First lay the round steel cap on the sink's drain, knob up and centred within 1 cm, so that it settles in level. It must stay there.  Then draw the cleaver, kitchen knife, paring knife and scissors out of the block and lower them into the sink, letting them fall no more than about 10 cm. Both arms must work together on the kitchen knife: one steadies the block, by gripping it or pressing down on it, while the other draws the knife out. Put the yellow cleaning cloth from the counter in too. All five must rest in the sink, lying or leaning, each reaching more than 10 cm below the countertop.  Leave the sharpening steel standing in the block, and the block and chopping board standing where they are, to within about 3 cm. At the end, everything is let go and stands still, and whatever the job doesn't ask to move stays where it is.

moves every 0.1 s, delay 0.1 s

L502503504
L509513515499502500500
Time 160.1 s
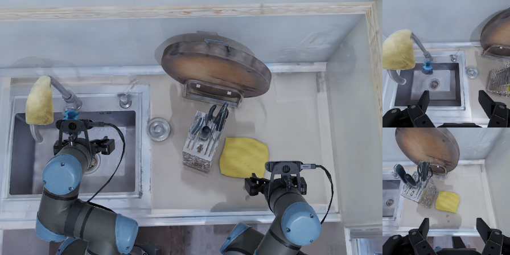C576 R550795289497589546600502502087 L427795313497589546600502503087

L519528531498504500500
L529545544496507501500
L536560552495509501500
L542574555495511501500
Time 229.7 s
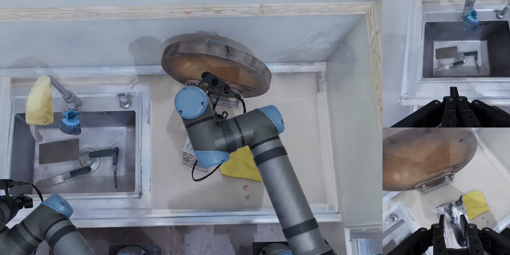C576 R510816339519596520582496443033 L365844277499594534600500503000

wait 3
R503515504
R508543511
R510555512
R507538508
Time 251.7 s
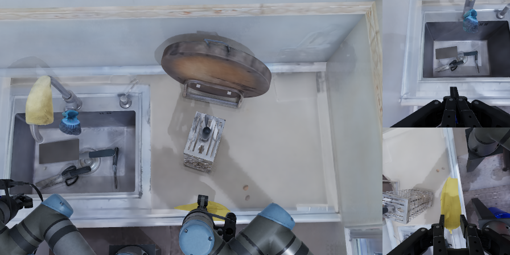C576 R505819263507598519486520403033 L365844277499594534600500503000

R489502508500498500490
R476504518500496501490
R462507528499493501490
R449511536499491502490
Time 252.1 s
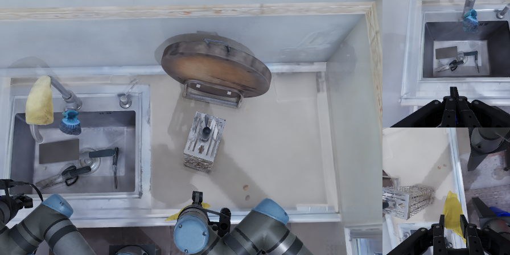C576 R500820267506598519489520403033 L365844277499594534600500503000

R438517543499489502490
R429526548499488503490
R422535551498487503490
R417546552498486503490
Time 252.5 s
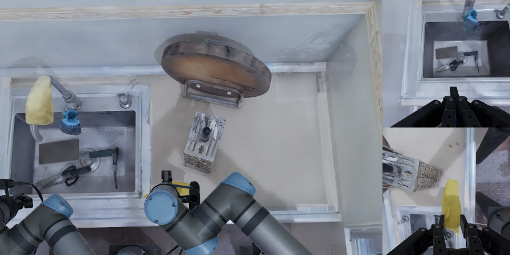C576 R473828284500598518504518402033 L365844277499594534600500503000

R414557552499485504490
R413568550499485504490
R414578546500485504490
R417587540500485504490
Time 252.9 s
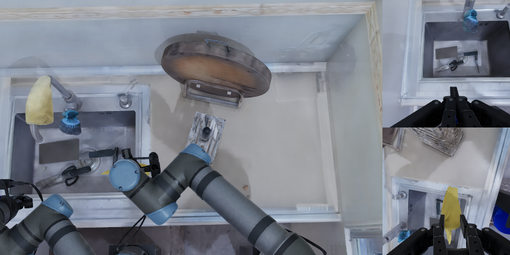C576 R446847300493598516519517403033 L365844277499594534600500503000

R424595533500485504490
R432598526499485504490
R441598519500486503490
R449595512500487503490
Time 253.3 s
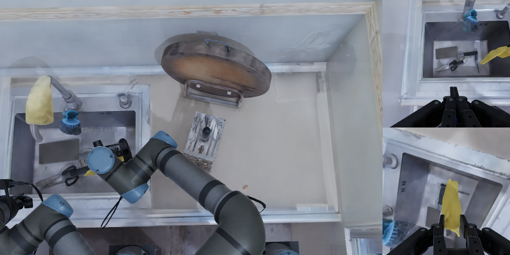C576 R419881312485598514535518408033 L365844277499594534600500503000

R459590506501488503490
R468580502500489503490
R477567499500491502490
R484551498500494501490
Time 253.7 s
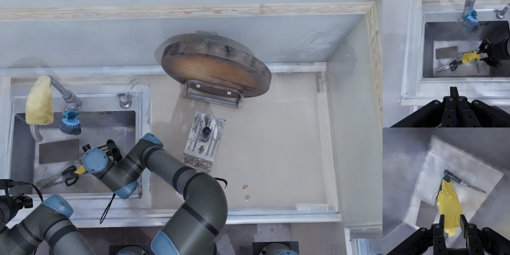C576 R404911314479597512548521415033 L365844277499594534600500503000

R492533498500496501490
R497516499
R500505500
R501502500
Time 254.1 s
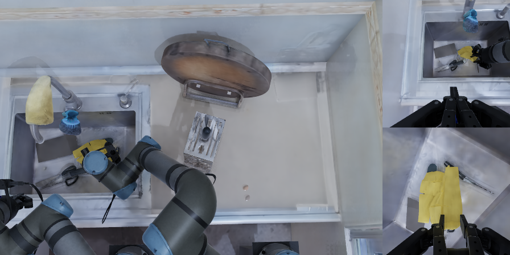C576 R401922314477597511551522417033 L365844277499594534600500503000

hold
hold
hold
hold
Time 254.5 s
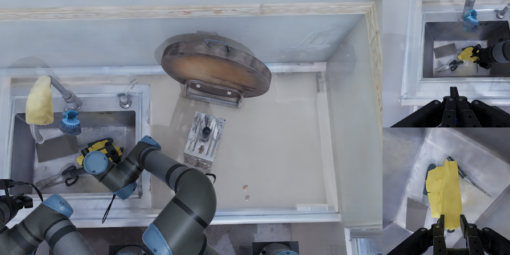C576 R401922314477597511551521417033 L365844277499594534600500503000

hold
hold
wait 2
R500500500500500500527
R500500500500500500527
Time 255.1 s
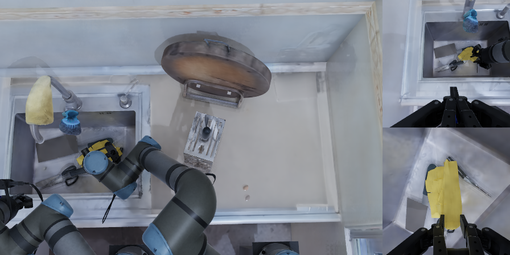C576 R401922314477597511552521417033 L365844277499594534600500503000

R500500500500500500527
R500500500500500500518
R500500500500500500505
hold
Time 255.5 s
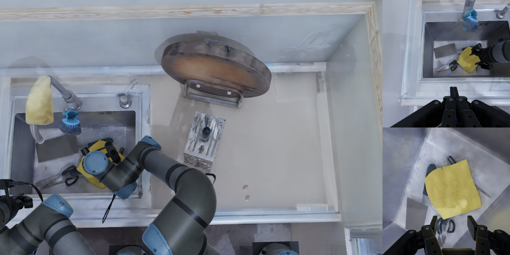C576 R401922314477597511552521417060 L365844277499594534600500503000

hold
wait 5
R500489500
R500478500
R500459500500501499500
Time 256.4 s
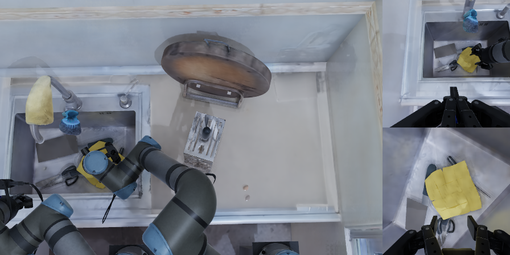C576 R401921314478597511552521417060 L365844277499594534600500503000

R499448501
R499439500
R498437500500501500500
R498436500
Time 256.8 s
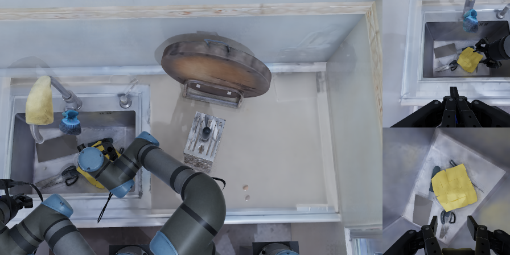C576 R402905314479597510551520416060 L365844277499594534600500503000

R499436500
R500436499
R500435499501499502500
R500439499
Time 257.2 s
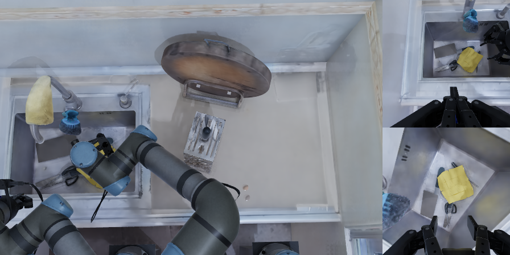C576 R402883313480597510551519416060 L365844277499594534600500503000

R500442499
R500463500
R499481501
R499496501
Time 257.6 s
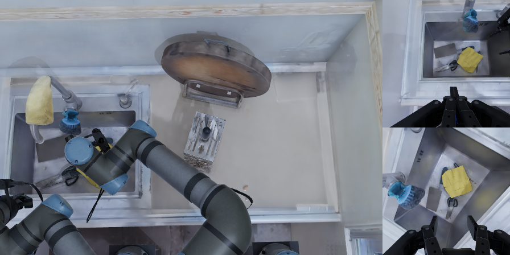C576 R402867313478597510551520416060 L365844277499594534600500503000

R499496501
R499496500
R499496500
R500497500
R500497500
hold
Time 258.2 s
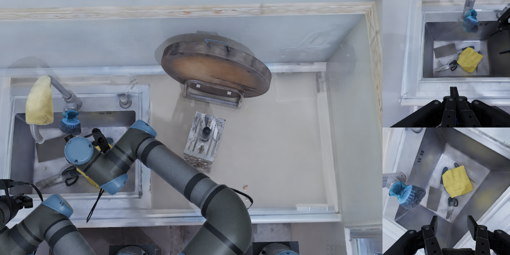C576 R402867313478597511551521416060 L365844277499594534600500503000

hold
hold
hold
hold
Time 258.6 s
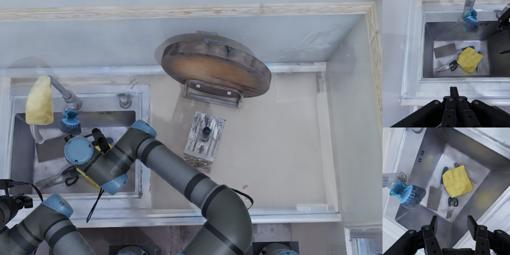C576 R402866313478597511551521416060 L365844277499594534600500503000

hold
hold
hold
hold
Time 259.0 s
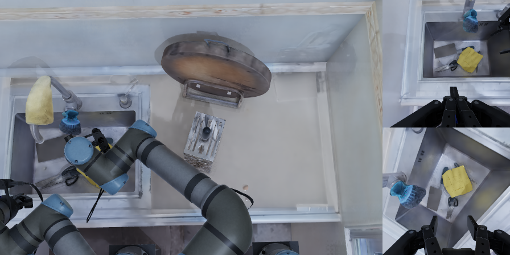C576 R402866313478597511551521416060 L365844277499594534600500503000

hold
hold
hold
hold
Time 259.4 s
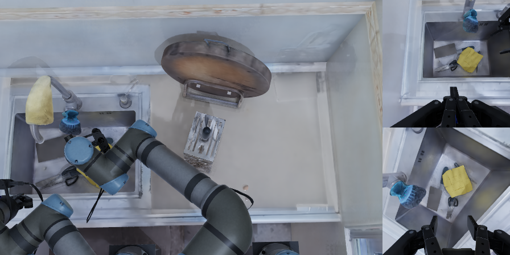C576 R402866313478597511551521416060 L365844277499594534600500503000

done
